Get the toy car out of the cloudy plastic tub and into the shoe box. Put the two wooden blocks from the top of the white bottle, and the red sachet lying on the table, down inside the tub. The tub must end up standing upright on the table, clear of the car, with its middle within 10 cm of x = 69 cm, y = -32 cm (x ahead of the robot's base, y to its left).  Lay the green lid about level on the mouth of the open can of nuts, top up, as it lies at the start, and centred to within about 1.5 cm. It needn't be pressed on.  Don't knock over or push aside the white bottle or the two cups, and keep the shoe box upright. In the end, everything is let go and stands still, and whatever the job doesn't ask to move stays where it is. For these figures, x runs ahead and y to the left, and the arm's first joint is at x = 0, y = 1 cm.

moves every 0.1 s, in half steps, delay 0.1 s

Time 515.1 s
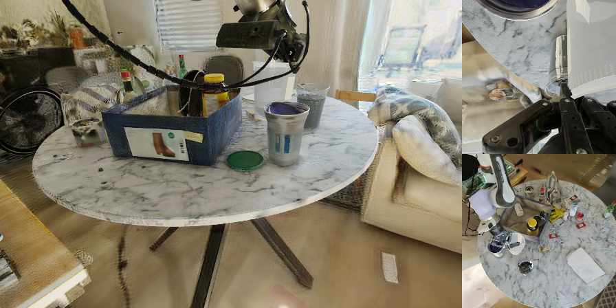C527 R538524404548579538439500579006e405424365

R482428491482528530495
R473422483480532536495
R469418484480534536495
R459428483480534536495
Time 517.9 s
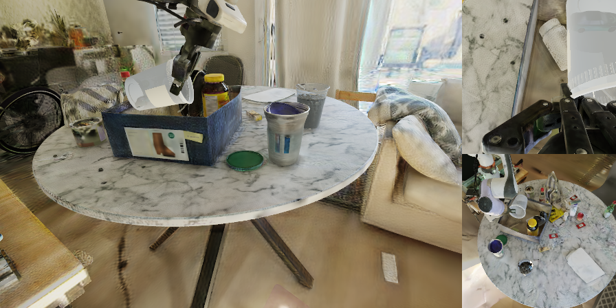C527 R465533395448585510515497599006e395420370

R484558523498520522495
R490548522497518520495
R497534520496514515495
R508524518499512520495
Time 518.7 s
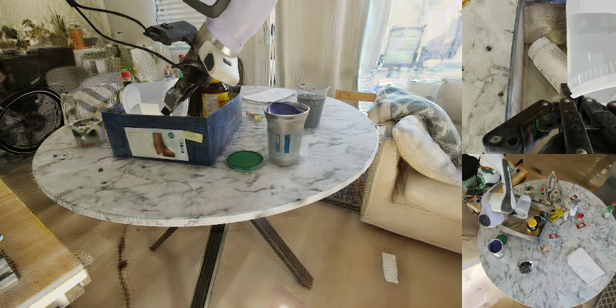C527 R458545397432570522528497596006e406430373

R537502508504500534495
R542504507503500538495
R542508505502500533495
R538512506499498527495
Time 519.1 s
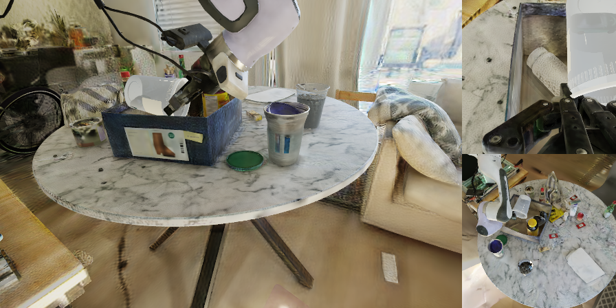C527 R460544397422558526529496596006e414439372

R531512508495498517495
R524508510493498511495
R521504514492498506495
R519500513493500504495
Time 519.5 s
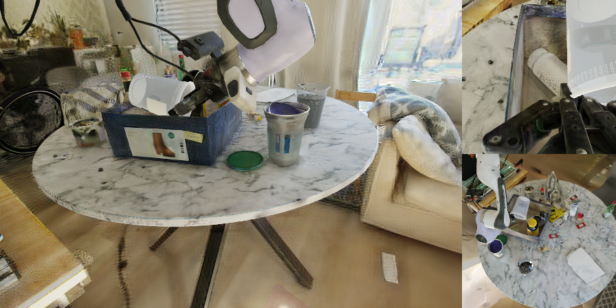C527 R462545396418550527529497596006e421446370

R517500513493500504495
R516502508493500502495
R515502504
R512500501
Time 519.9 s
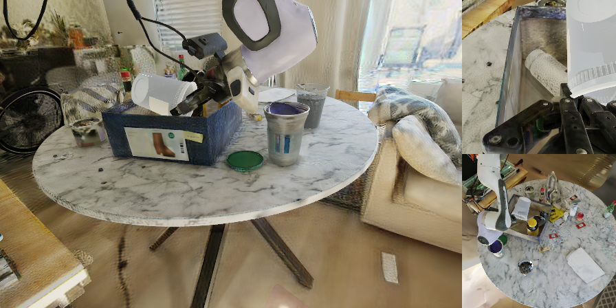C527 R463545398417549526529500596006e422448370

R506498500
hold
hold
hold
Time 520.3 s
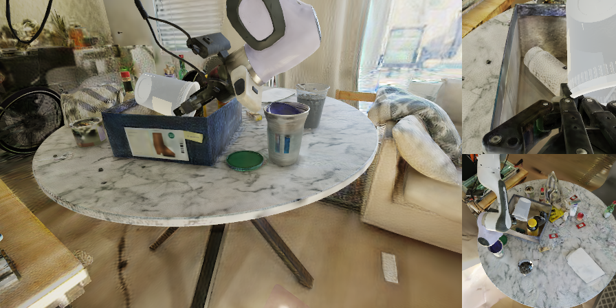C527 R465545398417550525529500596006e423450370

R497500497
R497500497
R496500499
hold
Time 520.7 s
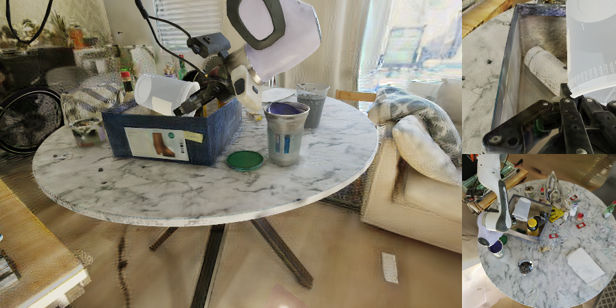C527 R465545398417550525529501596006e423450370

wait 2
R496500501500500494495
R494500500499500489495
R489502503493500478495
R483502504492500467495
R474500506489500456495
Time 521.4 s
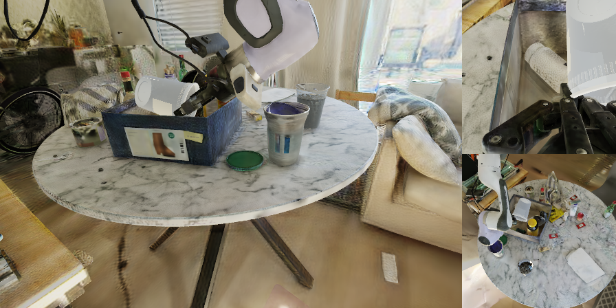C527 R465546398419554523528501596006e421447371

R466496504488500449495
R474472495490494450495
R483448485494488451495
R508422475496482453495
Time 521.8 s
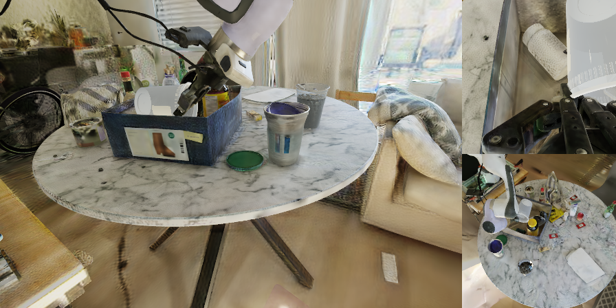C527 R465546399434573515525503597006e409435374

R529408468497478454495
R548402467499476454495
R560402468501474455495
R567408472503472455495
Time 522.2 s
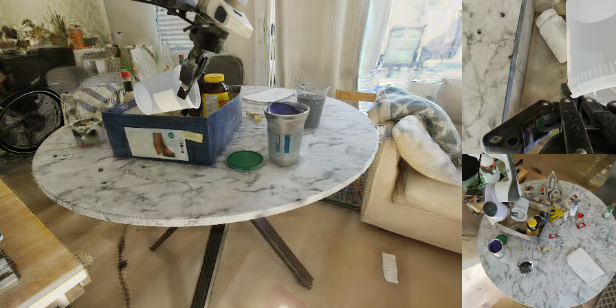C527 R471533396451587505514503599006e398422371

R573414473503468455495
R580422477505468456495
R586426481505466456495
R585438485506468460495
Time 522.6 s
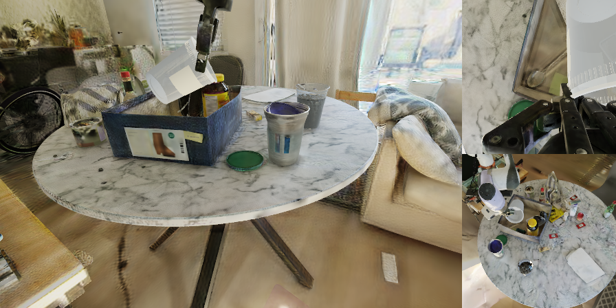C527 R484519393473596499501502600006e392416365

R584444489506470462495
R572456494506474469495
R575462499506474470495
R582464503506474469495
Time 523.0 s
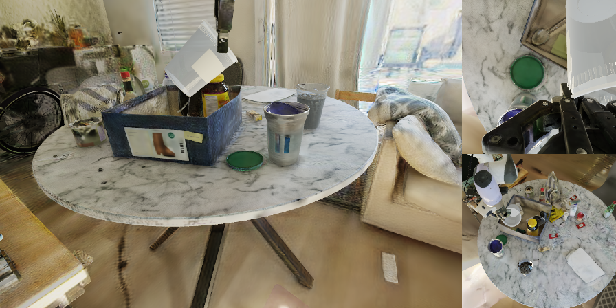C527 R497511392491600499489500599006e390413362

R580468502506476470495
R585472506506474470495
R593476508508474469495
R589482508508476471495
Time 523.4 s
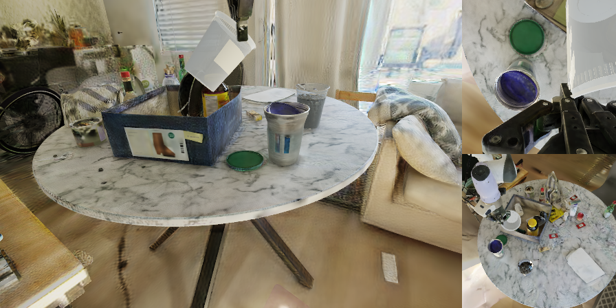C527 R508506393506600502478500598006e390413361

R593492518510474470495
R599502526510472468495
R585508524509476473495
R584520528511476472495
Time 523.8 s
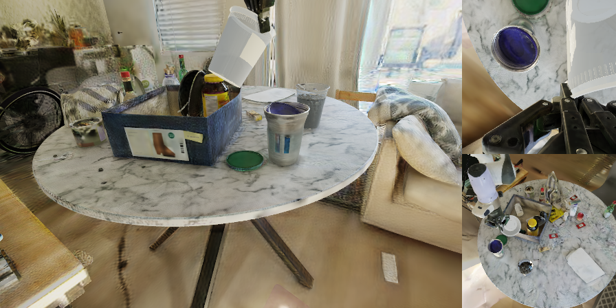C527 R519503396521597508468499595006e392414362

R587528533513474466495
R582542536516470461495
R571558531519468459495
R553578520519468459495
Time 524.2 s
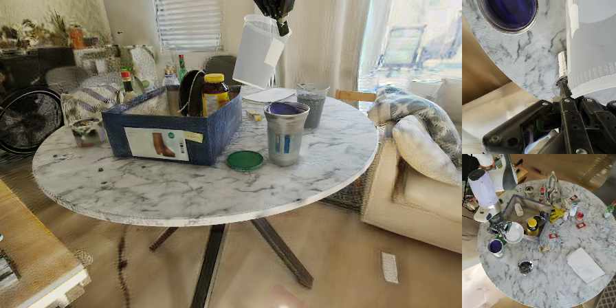C527 R530506402535592519456498590006e396417363

R539588508518470461495
R528596497518472463495
R519594490517474465495
R515570483511482474495
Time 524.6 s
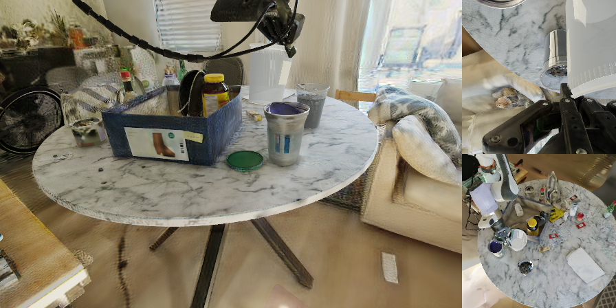C527 R536518407547580537442496581006e403421362

R513556481506488479495
R513552483505490481495
R513552489505490481495
R515556489505490483495
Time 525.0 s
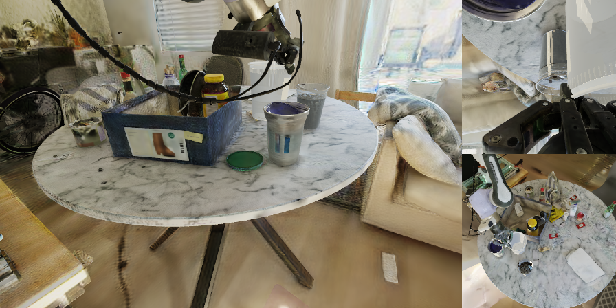C527 R535526407550573547435496576006e408423357

R518556486502494484495
R520552487502494486495
R518542488501496490495
R517536492500496492495
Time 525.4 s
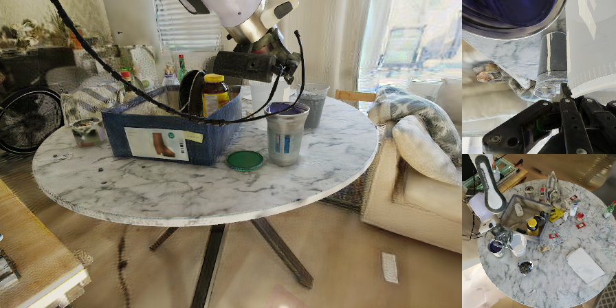C527 R536532407553568551432497573006e412425355

R515534491
R513534491
R511536490
R511536490
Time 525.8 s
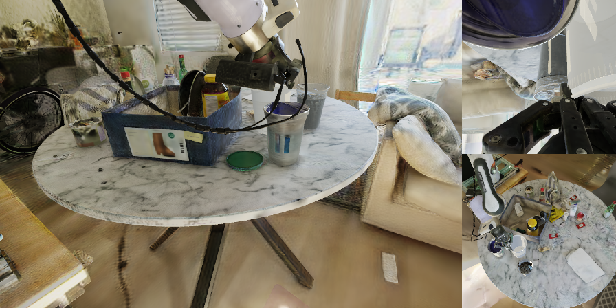C527 R536534407553567552431498572006e413427355

R511530490
R511526488
R511520488
R511518488
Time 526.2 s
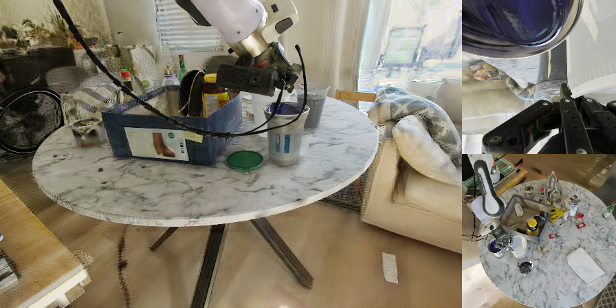C527 R536536407553567552431498572006e414428356

R511518488
R509518488
R509518488
R506514491
